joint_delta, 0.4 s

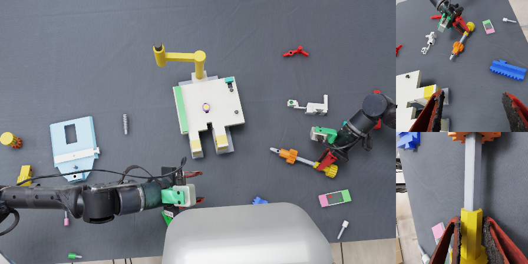R joints 11 126 -98 32 -80 -42, 303 -333 29, -51 55 -66, 62 -30 -72, 18. L joints -19 126 -29 47 36 -9, 256 38 229, 11 -86 -50, -96 3 -27, 55. Camera 169 47 1035, 26 -3 -97, -10 -99 0

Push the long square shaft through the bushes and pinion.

R526483516520484508482 L500500500500500500501
